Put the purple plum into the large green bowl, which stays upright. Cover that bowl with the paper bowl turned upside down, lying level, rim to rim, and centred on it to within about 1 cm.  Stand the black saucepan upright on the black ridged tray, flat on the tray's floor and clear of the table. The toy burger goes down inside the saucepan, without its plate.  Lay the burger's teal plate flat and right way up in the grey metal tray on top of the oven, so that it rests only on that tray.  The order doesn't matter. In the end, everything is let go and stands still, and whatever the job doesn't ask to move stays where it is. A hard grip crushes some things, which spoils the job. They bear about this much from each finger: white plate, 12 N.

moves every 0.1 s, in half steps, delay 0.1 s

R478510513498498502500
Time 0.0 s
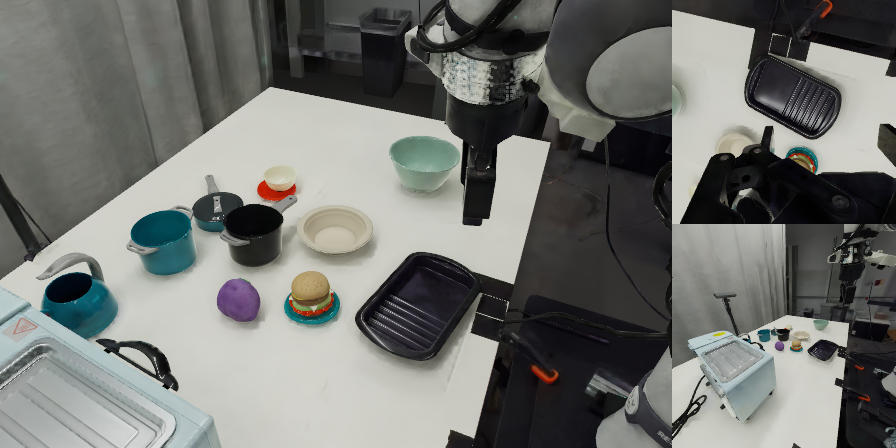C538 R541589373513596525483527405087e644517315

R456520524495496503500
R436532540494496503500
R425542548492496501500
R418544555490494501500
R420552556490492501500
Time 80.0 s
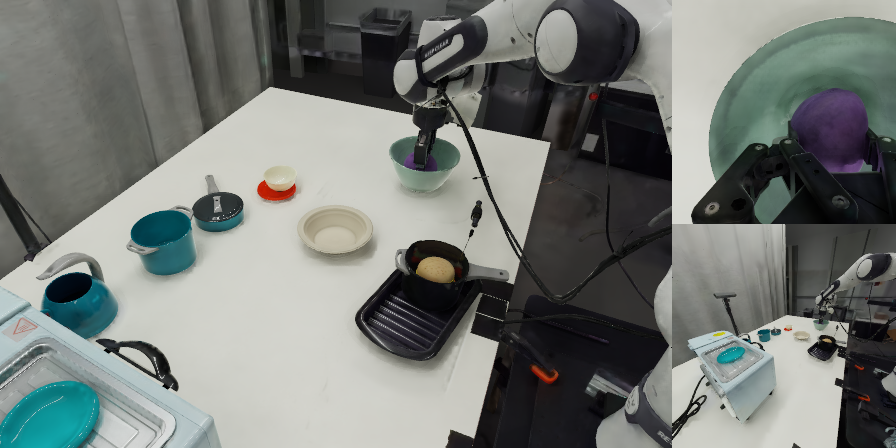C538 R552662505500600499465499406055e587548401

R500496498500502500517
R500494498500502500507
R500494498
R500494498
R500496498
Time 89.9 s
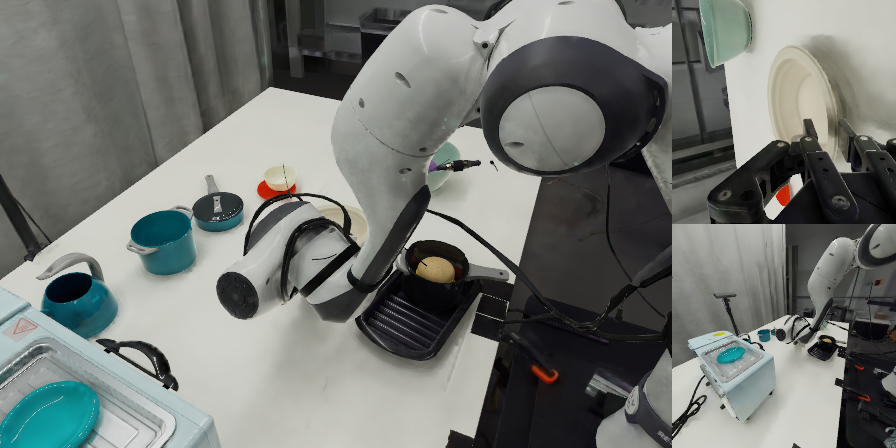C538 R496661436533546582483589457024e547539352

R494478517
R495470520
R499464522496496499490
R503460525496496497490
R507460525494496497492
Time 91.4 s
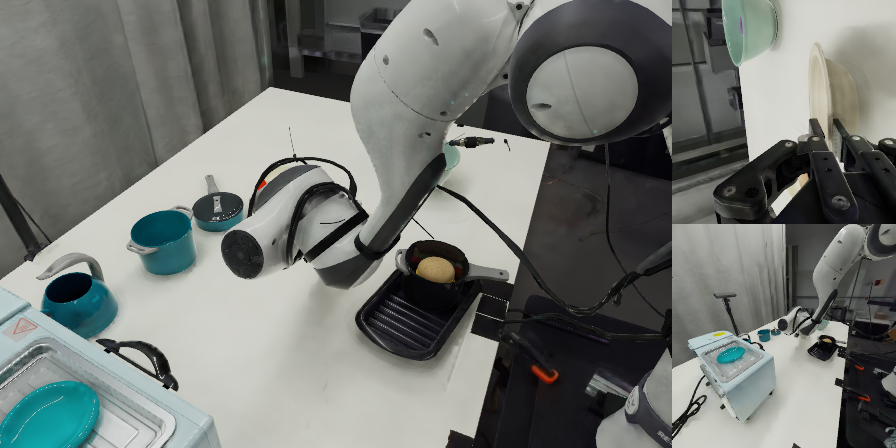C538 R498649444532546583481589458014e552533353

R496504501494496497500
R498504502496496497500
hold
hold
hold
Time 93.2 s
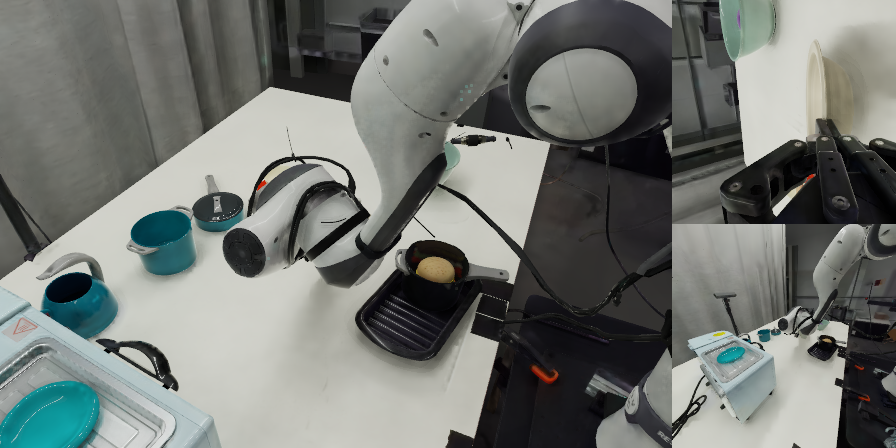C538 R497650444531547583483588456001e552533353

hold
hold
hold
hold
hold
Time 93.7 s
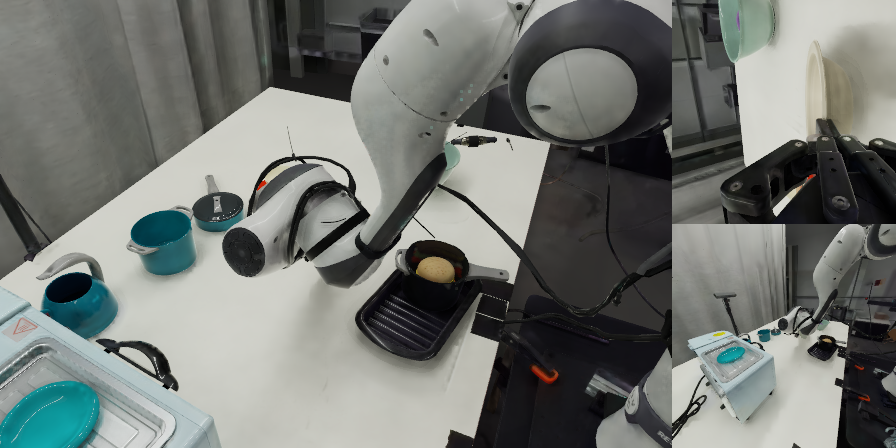C538 R497650444531548582483588456001e552533353

hold
R500472500498498498498
R498446500497498495498
R503410505488494484498
R509384509481490473498
R516374518475486464498
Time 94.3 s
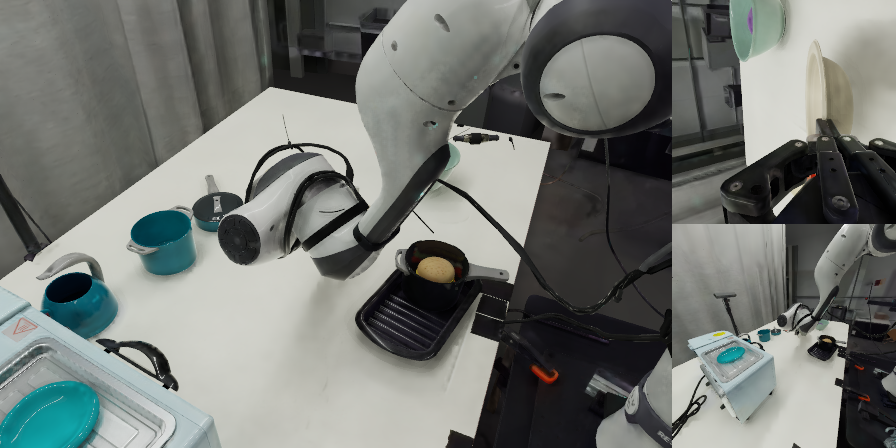C538 R497643444533548582487588454001e555530352

R525374526469484461498
R530386532468484457498
R531396537468482457498
R529410538468482455498
R523422539468480457498
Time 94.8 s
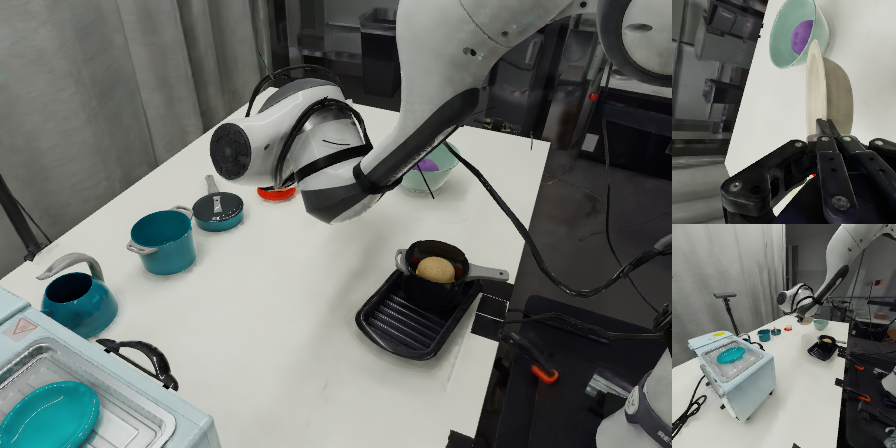C538 R502620449539553576513578439001e566521351

R521436541468480457498
R518446543467480459498
R516458543467480459498
R516466545467480459498
R514474544467480459498
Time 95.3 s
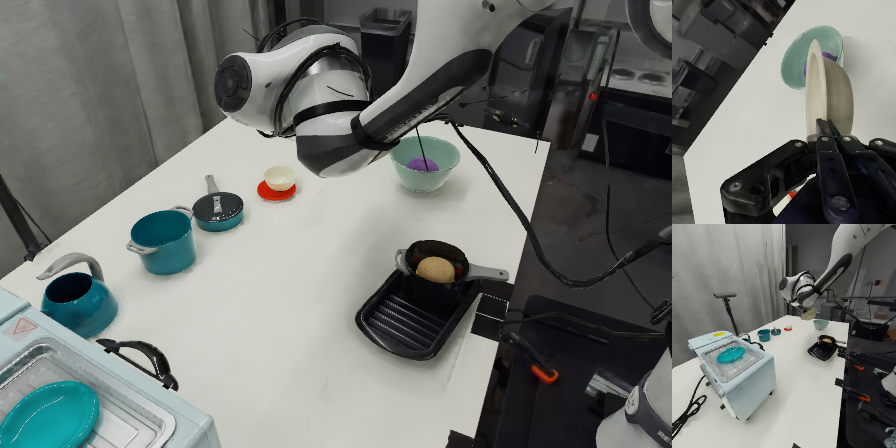C538 R508609455545556569539557428001e571519353

R514478546467480459498
R512484548467480459498
R511488550468480457498
R509494554468480457498
R508500556467480459498
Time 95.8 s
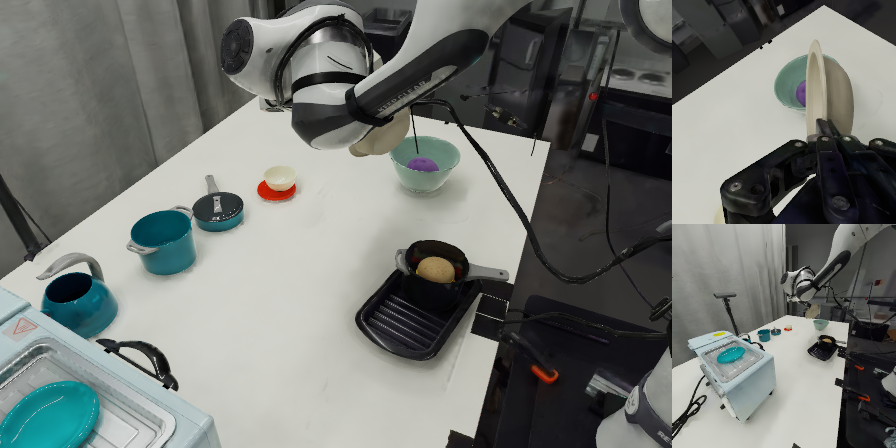C538 R514603461552557563560528425001e571519355

R508504558467480459498
R508504558467480461498
R508504558465482461498
R508506558465482461498
R506508557463482461498
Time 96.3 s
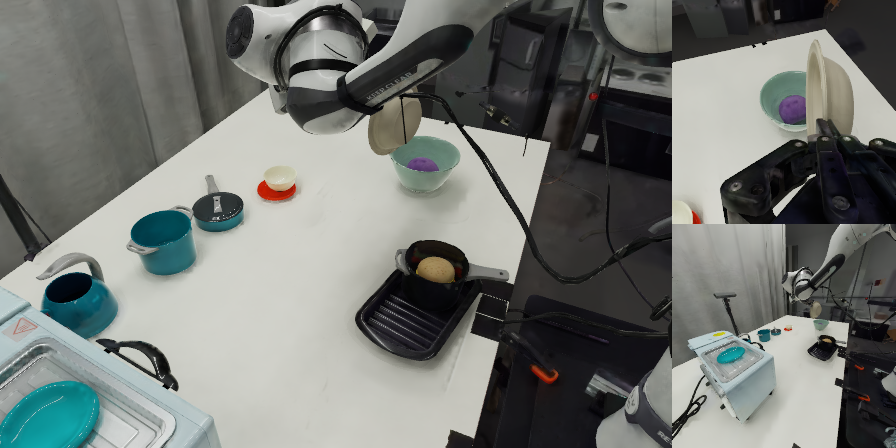C538 R520602467559556558573495431001e569522359

R506510557463482463498
R506514557463482463498
R508516558463482463498
R510522560463482463498
R510526560462484465498
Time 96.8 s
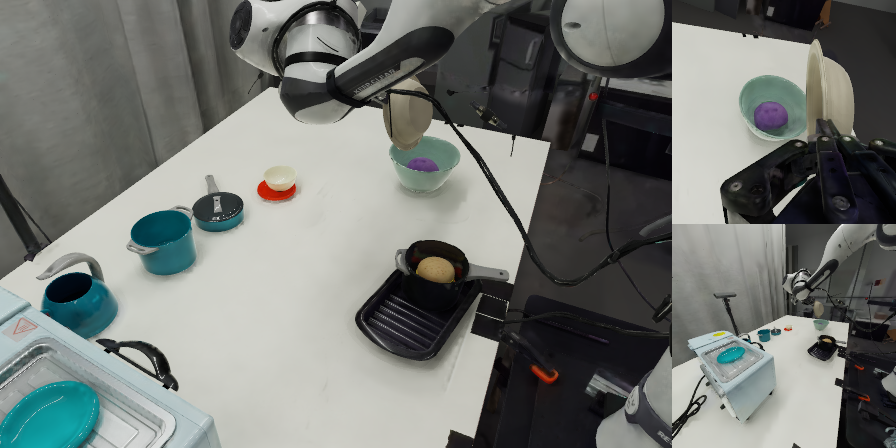C538 R525602475567554552574458447001e565527364

R510530560462484465498
R510534562462484465498
R510538562460484466498
R512542562460484466498
R512546562460484466498
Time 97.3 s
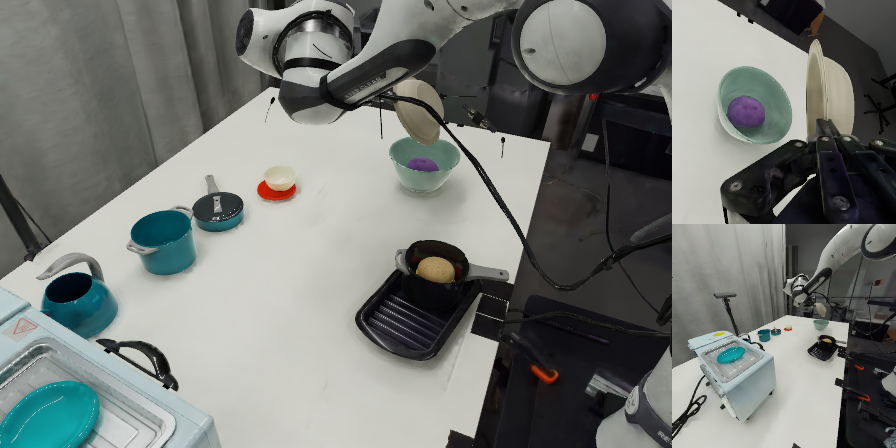C538 R530605481573550547567434467001e562533370

R514550560458486466498
R514554562460486466498
R513556564461486464498
R507546553473490474498
R505544551477490477498
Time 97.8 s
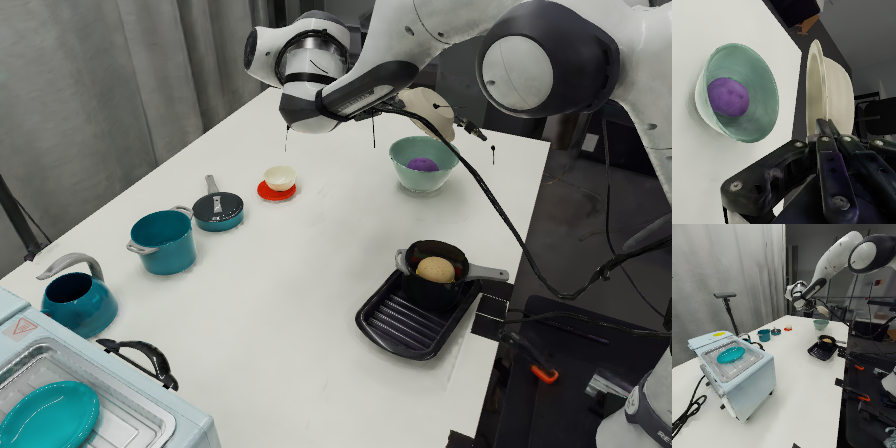C538 R535613488580545540552415494001e558542377

R503538549479492479498
R506534547481490479498
R504530547484492482498
R504528545488492482498
R502524543492494485498
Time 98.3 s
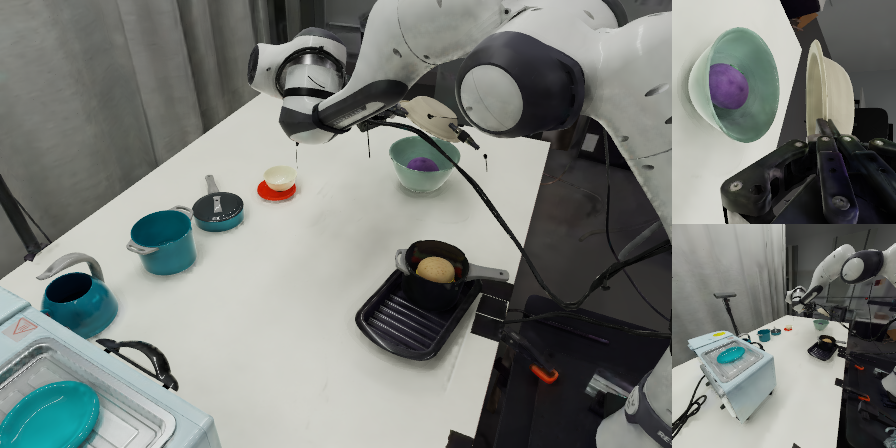C538 R537618492582543538543410507001e555549381

R502522541494494485498
R503522539494494487498
R505522539494494487498
R505520539494494487498
R501516535497494490498
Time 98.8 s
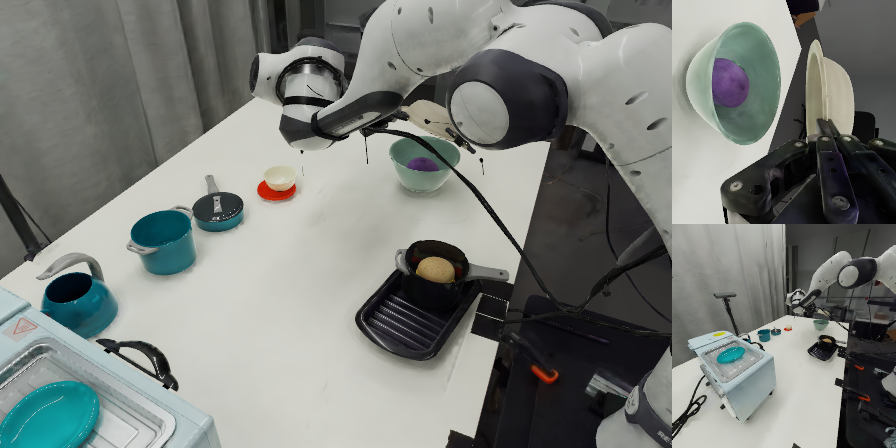C538 R538621494584540536538409514001e554553383

R500512532501496492498
R498508528503496494498
R498506526503496494498
R498506526503496494498
R498506526503496494498
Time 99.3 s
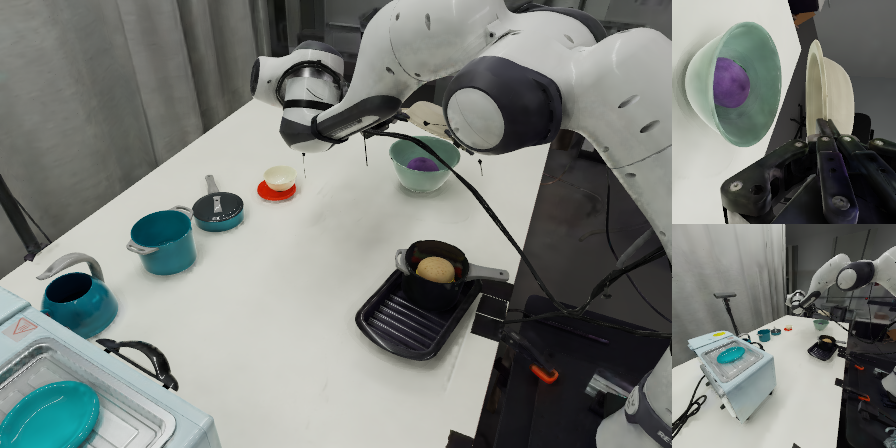C538 R539622495584539536536408516001e554555384

R499508522
R500510516
R499506508
R497502504
R496498499
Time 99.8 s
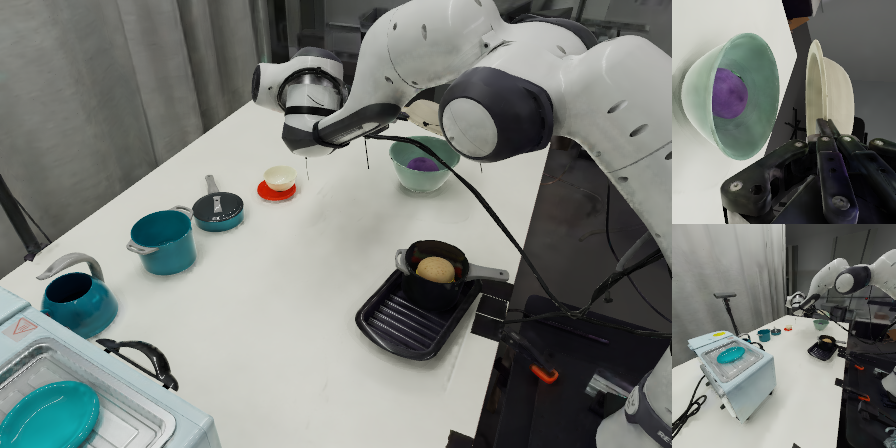C538 R539623498585537538533407515001e553559386

R497496495
R499496496
R503498496
R503500496
R503500496
R503500496
R503500496
R503500496
R502522500503500494498
R504544503505500491498
R501544504505500491498
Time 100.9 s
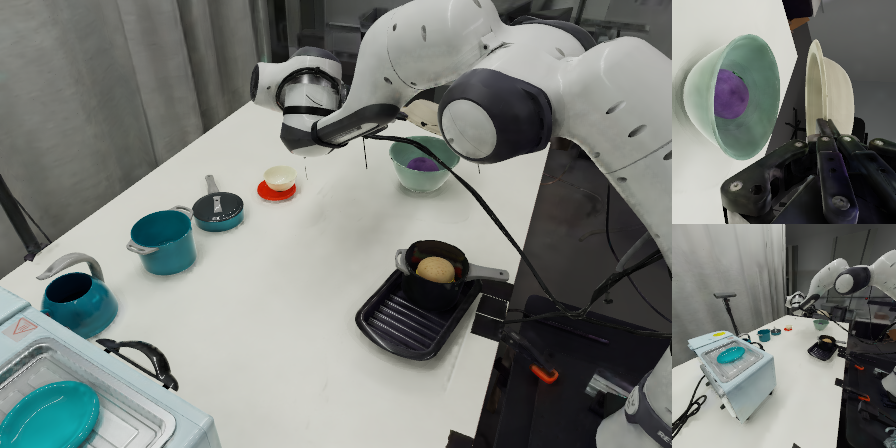C538 R538623498585537538533407516001e553560386

R499554506508500489498
R497550510510500489498
R492544511511500491498
R490530511513502494498
R488524511513502496498
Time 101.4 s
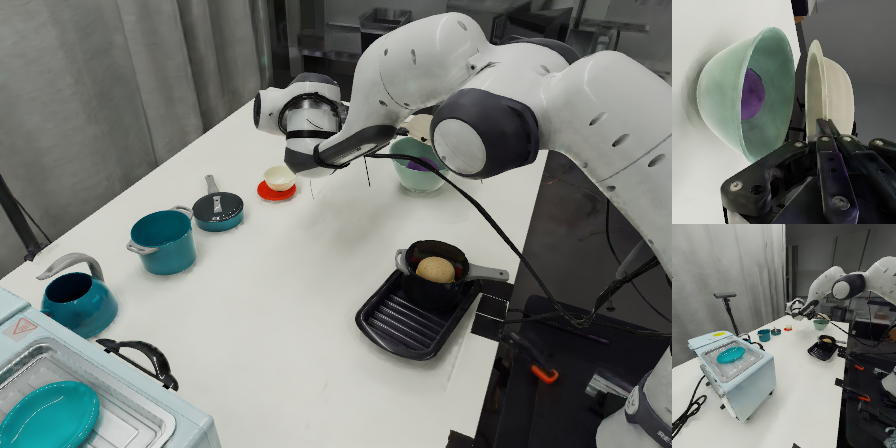C538 R540633498587532538528405517001e552565387

R489518509512502498498
R489518509510500499498
R489518507510500499498
R491512507510500499498
R489514507510500499498
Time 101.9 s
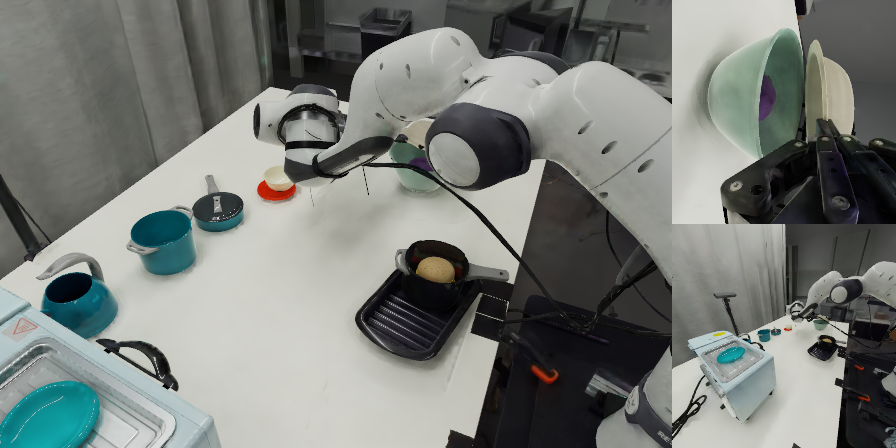C538 R540637498587531538527405516001e551569388

R489516507510500499498
R489516507510500499498
R489514507510500499498
R489510507510500499498
R489506507510500499498
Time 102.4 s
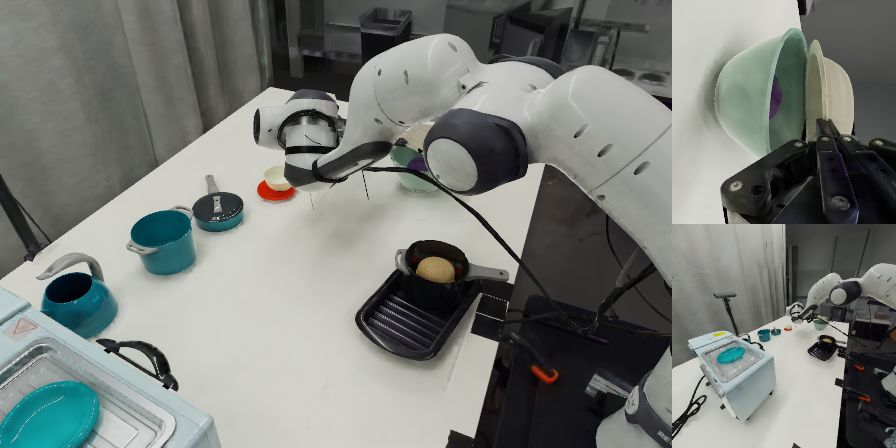C538 R539639498587530538526405516001e550571388

R491502507510500499498
R491500507510500501498
R491500507510500499498
R491502505508500499498
R494502503
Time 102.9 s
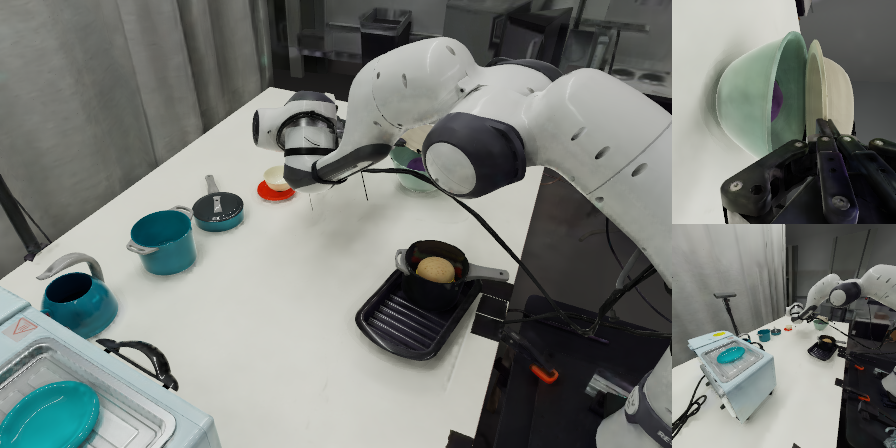C538 R539639499587530539526405514001e550572388

R498504502
hold
hold
R502496500
R502496498
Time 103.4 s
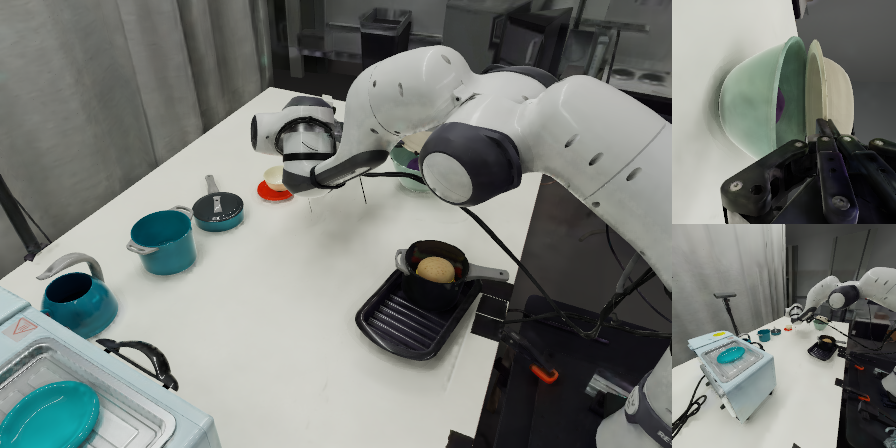C538 R538639499587528540526404511001e549574388

hold
hold
hold
R502500498498500502514
R502500498498500502507
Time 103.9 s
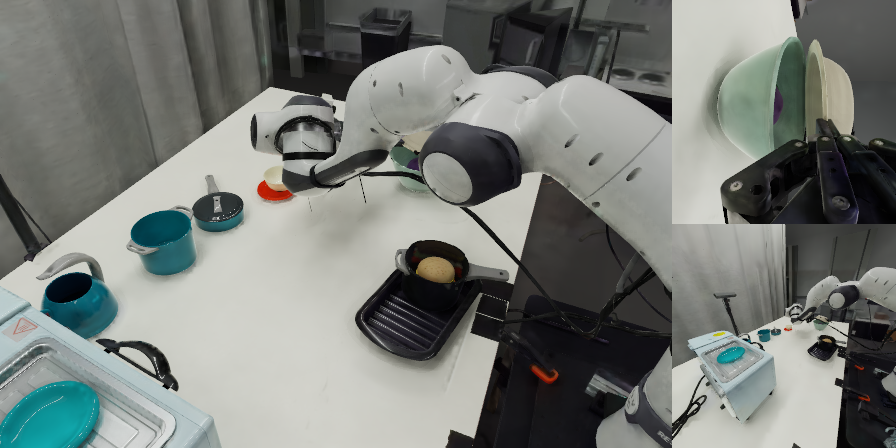C538 R538639499587528540526404511003e549574388

R502500498498500502506
hold
hold
hold
hold
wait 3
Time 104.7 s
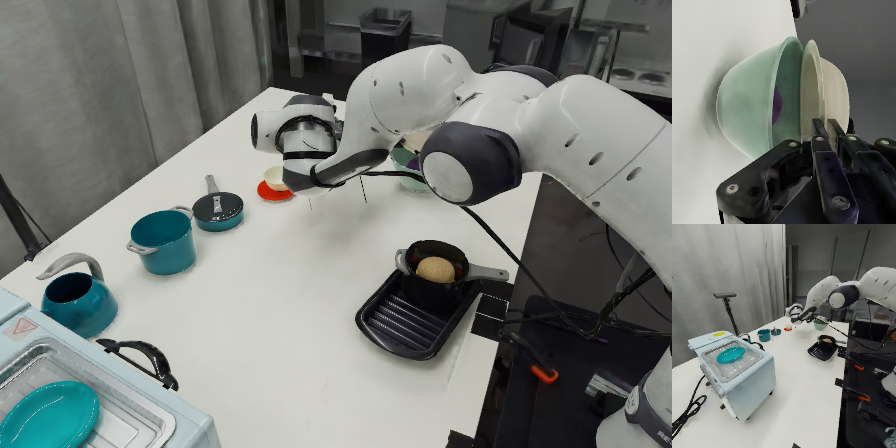C538 R538639499587528539526404511008e550574388

hold
R494516497
R490530497
R488542496
R488550498
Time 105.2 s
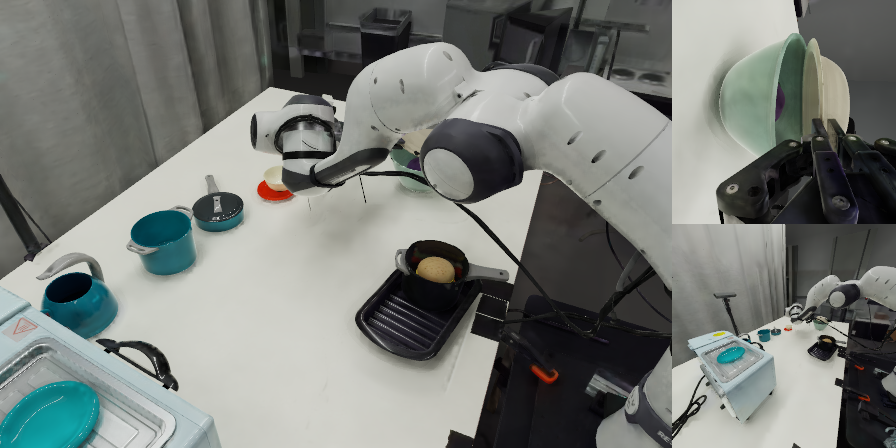C538 R538640498587529539526404513008e550574388

R486550500
R484546502
R476532501
R468518500506502503500
R458504496505502505500
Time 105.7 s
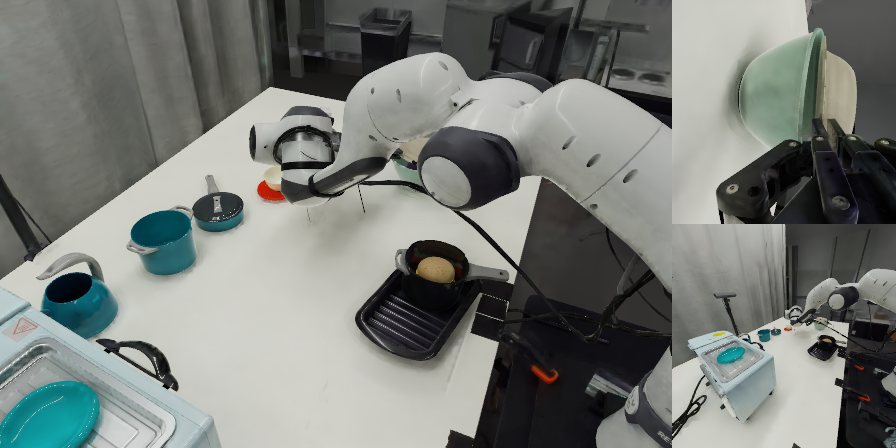C538 R536645497587530540526405515008e549576388

R453492489503502508500
R452474485498504516500
R452458481491504523500
R464432483485504532540
R476412487480504542540
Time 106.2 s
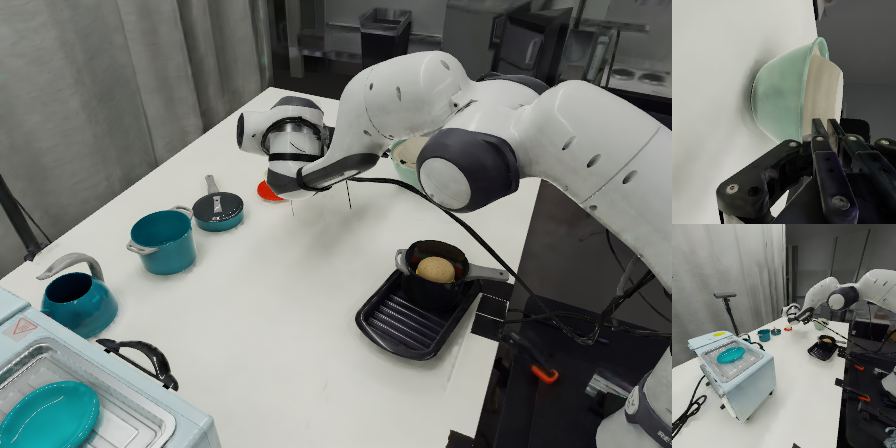C538 R528641495583539539536408516011e550573387

R491410493478502543540
R503416496478500541540
R509450495484500528540
R509482493490500515540
R507510491493500505538
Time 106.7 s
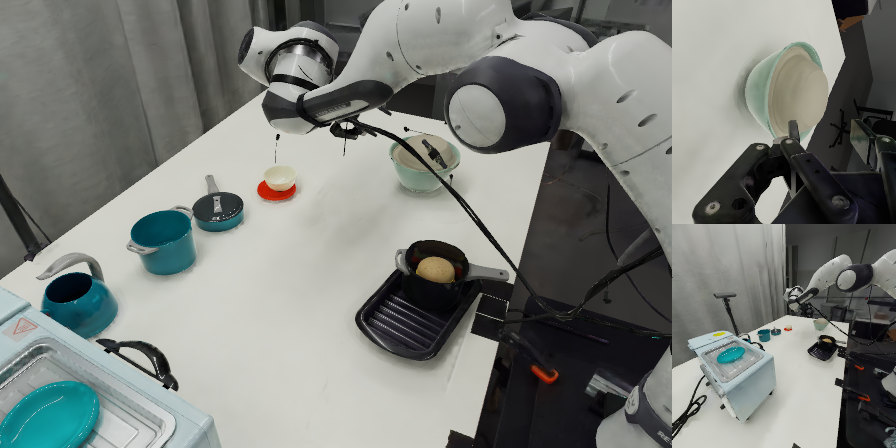C538 R526625495573560533555420523054e555558387

R503526494496498501529
R500528498498500500519
R502520502500500500509
R501510504
R499504506
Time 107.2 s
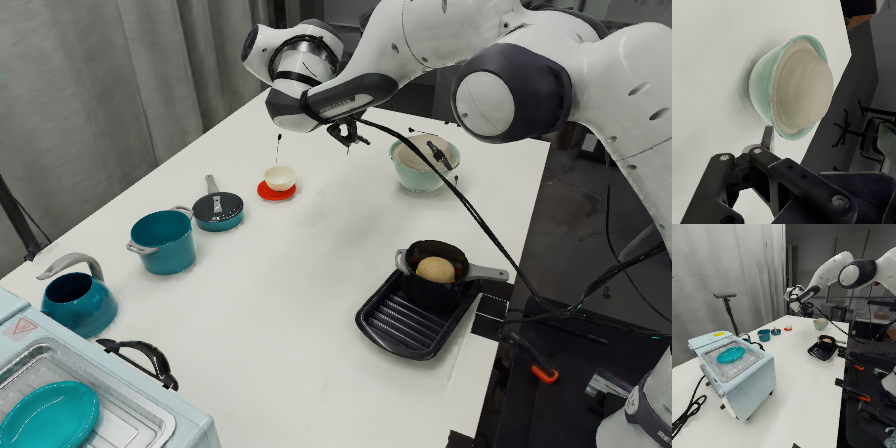C538 R527627493572561532555421526087e556555387

R501502506
R499502506
R497500504
R496502501
R496502501
